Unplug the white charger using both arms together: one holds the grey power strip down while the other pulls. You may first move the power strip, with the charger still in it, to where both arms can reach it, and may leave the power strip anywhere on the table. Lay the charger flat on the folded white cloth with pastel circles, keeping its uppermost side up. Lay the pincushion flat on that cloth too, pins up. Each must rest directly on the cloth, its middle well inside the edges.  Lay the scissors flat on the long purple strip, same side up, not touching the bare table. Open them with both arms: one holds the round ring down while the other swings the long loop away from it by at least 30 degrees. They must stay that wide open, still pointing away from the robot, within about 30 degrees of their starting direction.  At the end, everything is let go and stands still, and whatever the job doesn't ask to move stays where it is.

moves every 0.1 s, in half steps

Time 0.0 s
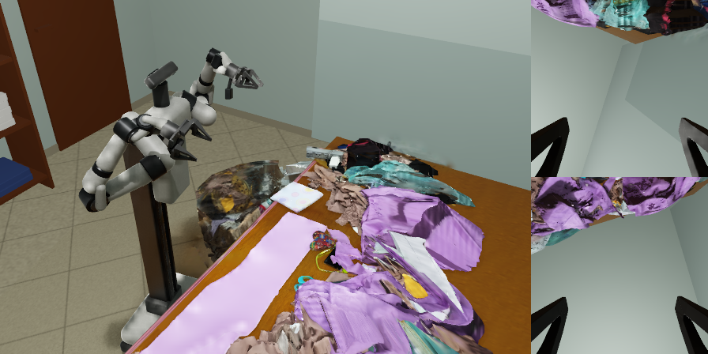C534 R453705586587539469543470585089e358750583 L496704705587538468521531593089e425749769

R506514492506494498500 L510510505494498506500
R509526484511488494500 L520518510485498512500
R517542471520482491500 L534532513475496520500
R522550467526480489500 L542538517470492523500
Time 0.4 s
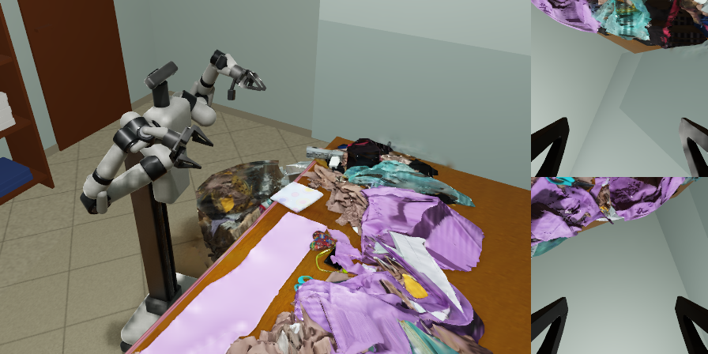C534 R456711582591538482533460586089e357754585 L500708706583542465516542589089e424750769

R526552467530484489500 L543540519468490524500
R528544471532488489500 L543540519468490522500
R532540476534492488500 L543538519468488522500
R532536478535494490500 L543538519469488522500
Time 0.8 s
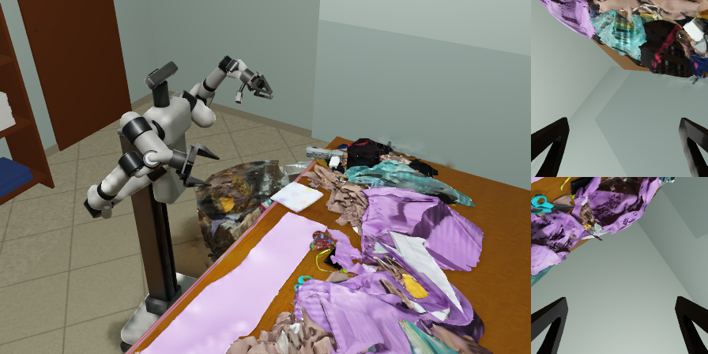C534 R462721577594534499523440577089e358761588 L508716708578548460502562578089e421753768

R536530481537496491500 L540536517469488520500
R536530483538498493500 L541536519467486520500
R536528483537502495500e493496498 L539534520466484518500
R537526485537502495500e492492494 L539534520466484518500
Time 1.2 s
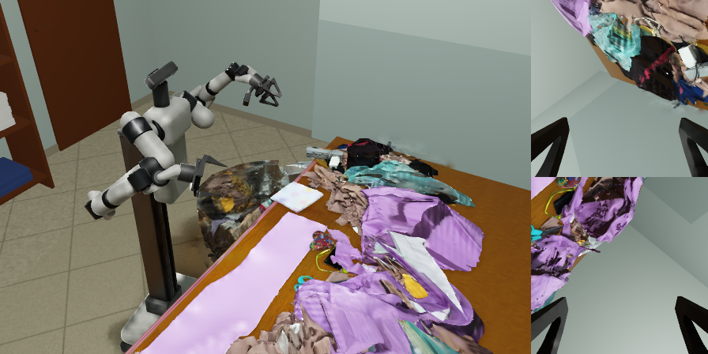C534 R470727574596528508519421558089e358763589 L516723711575549455486577562089e420755768

R540528488537502497500 L538534518468484518500
R541528490536504500500 L538534516468484518500
R540522492536504500500 L536532517468482518500
R541522496536504500500 L534534518469482520500e502516495
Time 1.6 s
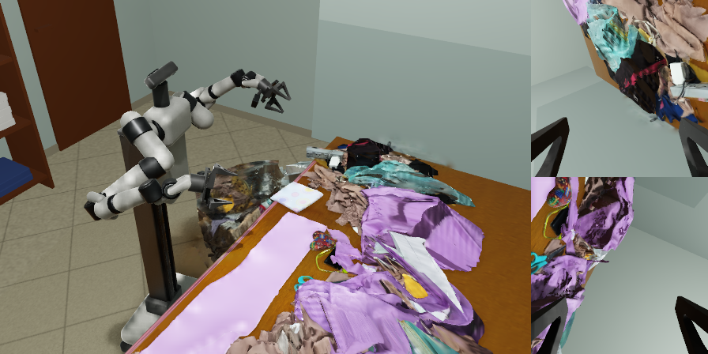C534 R478734572596526512520409536089e358762587 L524730714573549453468586541089e419756768

R541518496537504502500 L533532514469482520500e504516494
R540518498537504502500 L532526512467482516500
R542516498537504502500 L530522506469484515500
R542514498537504504500 L529528509470482517500
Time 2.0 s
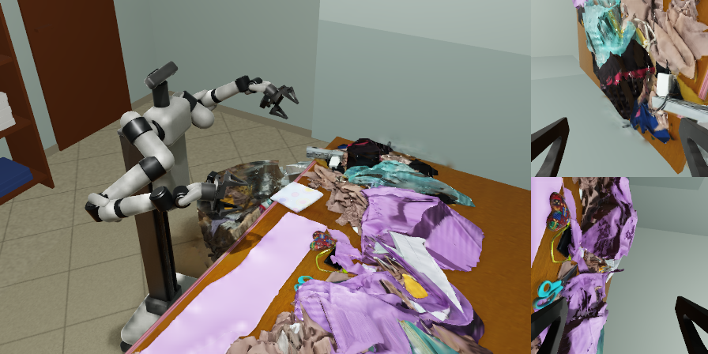C534 R486740571595526516524403509089e360761584 L530737717573549452453586517089e420758767

R542512500536504504500e515472471 L529526511470480517500
R544512499534506505500e516470469 L529526509470482517500
R545520501535506509500 L527526505470482517500
R543522502535504509500 L528522507472480516500
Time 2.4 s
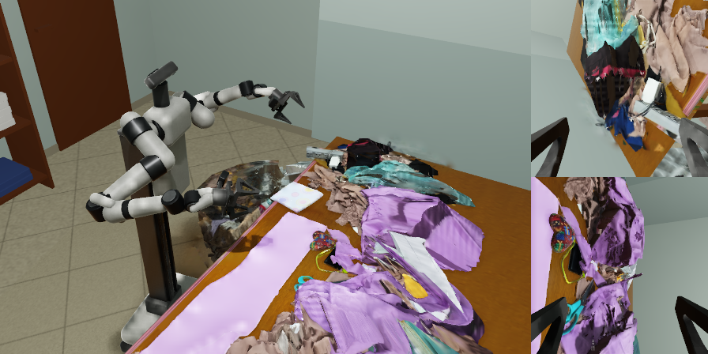C534 R494745571595526519530406483089e364756578 L536744719573549452441580491089e422759767

R542512498534504507500 L529522509472478516500
R544512497533506509500 L528522507474478516500
R544514499532506512500e532456465 L526524508474478518500
R545512501532506512500e535448462 L525522506474478518500
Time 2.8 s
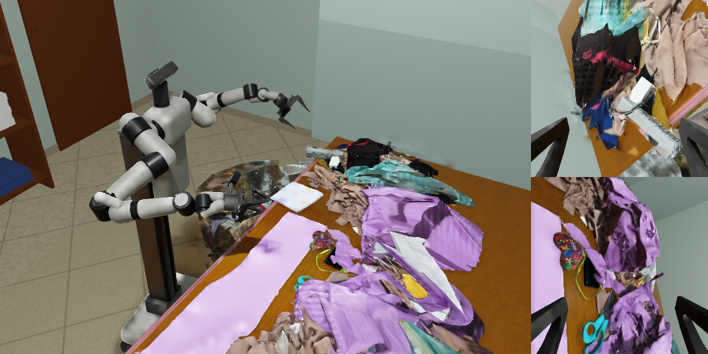C534 R502750571593529523536416460089e370750573 L541750721574549454434567467089e425759767

R544518499533506514500 L525520506474476518500
R544518499531506514500 L524520508476476515500
R545514496529506515477 L524518508478474514474e525484506
R546510498527506516477 L522520509476474517474e528480507
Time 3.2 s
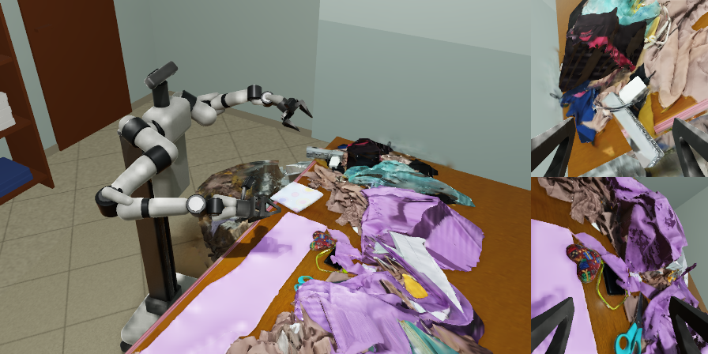C534 R510758572590535527544433440071e378741567 L545755721575551457434551445070e430758767

R545508496528506518488 L523524511479474518485
R547504496527506516500 L524524513479472518500
R549502500528504518500 L521518512481470518500
R547510507526504520500 L522514513480468516500
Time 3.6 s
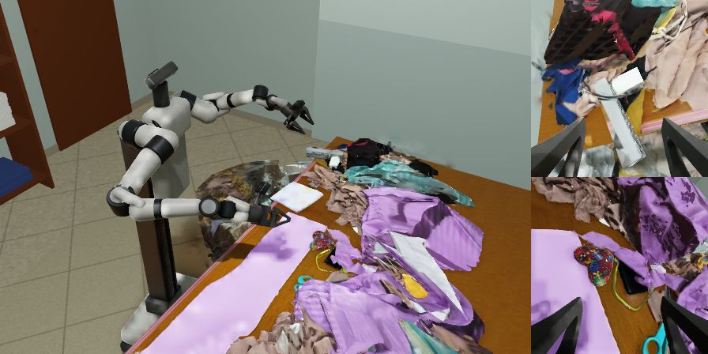C534 R519763571585543530549454426065e388740566 L549761722575556464440533427061e437757766

R546514505525504523500 L522514513480468516500
R548518504523504524500 L522516513480468516500e538510480
R548522504522504526500 L519512512482468515500e538512476
R547524507520502527500 L517514513484468514500
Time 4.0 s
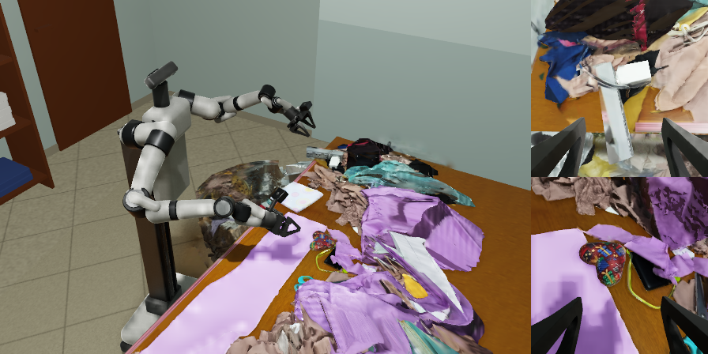C534 R527771570577553534553477418065e401743568 L552766724574561473455517412061e444760761

R545524507518502527500 L516516509482468515500
R547526507517504530500 L515516507483466517500
R542522510514502527500 L515512505484470514500
R538514512510500522500 L513506502487476511500
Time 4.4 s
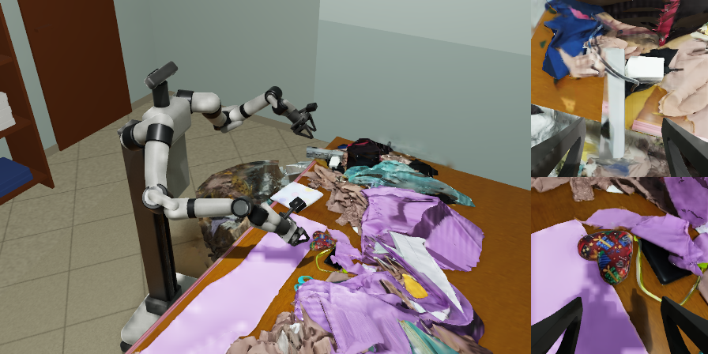C534 R534779570566564538553497415065e414742572 L555770727572567483474504404061e451767751

R524502508506500511500 L509504501491486505500
R517504511 L511512494496496501500
R513514512 L512520498
R513518512 L515524501e503508490
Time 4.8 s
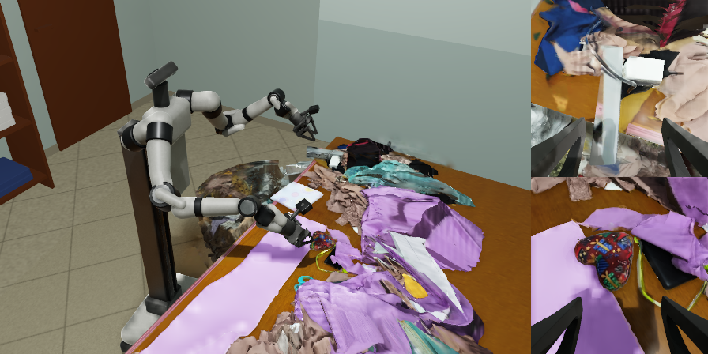C534 R537781571564566539552500415065e419742574 L557773725571568483477500403061e453769747

R513516512 L513518506e502508487
R512510509 L508516499
R509510507 L508512497
R510510509 L511512502
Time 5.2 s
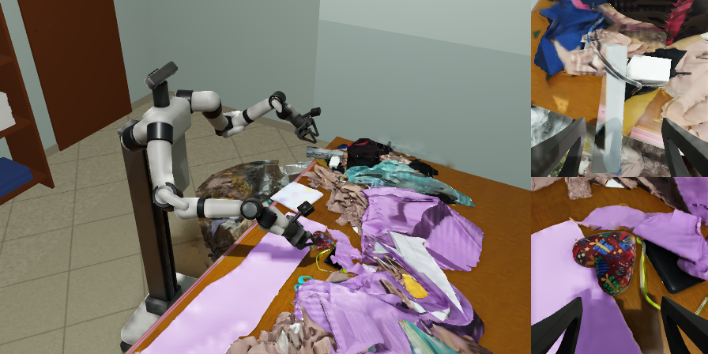C534 R538784572564566540552500415065e421743575 L558776725571568484477501403061e453770746

R510510509 L511514500
R509508507 L509510501
R506502506 L505506502
R504500505 L503502503e503504490
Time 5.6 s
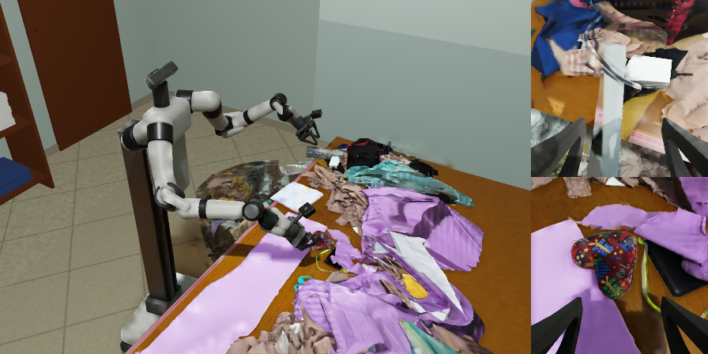C534 R539786573564566540553501415065e422744576 L559778725571568484477500403061e453770745

R501498504 L503500503e503504490
R503496503
R503496503 L501496502
R503496503
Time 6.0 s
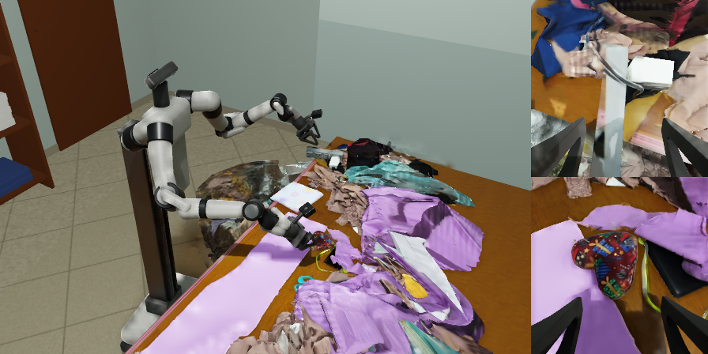C534 R539786573564566540553500415065e422744576 L560778725571568484477500403061e454770745

hold
hold
hold
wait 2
R507510508499502503500
